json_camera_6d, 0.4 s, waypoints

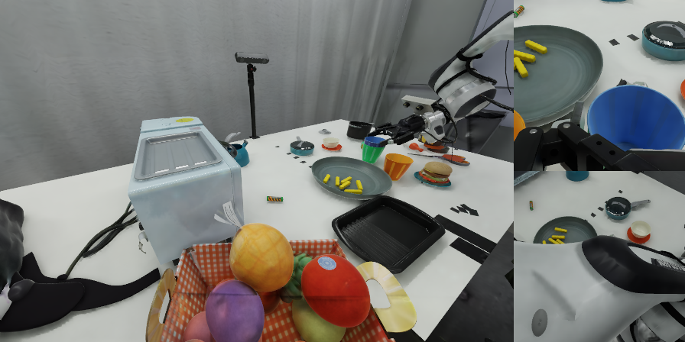R 467 -123 710, -90 37 23, 1 -51 86, 86. Camera 361, -2 -86 -51
{"arm": {"position": [0.467, -0.123, 0.710], "rotation": [-0.437, -0.775, -0.457, 0.010, -0.513, 0.859], "gripper": 0.086}}

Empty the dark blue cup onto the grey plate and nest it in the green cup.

{"arm": {"position": [0.525, -0.174, 0.678], "rotation": [-0.445, -0.769, -0.458, 0.003, -0.513, 0.858], "gripper": 0.086}}
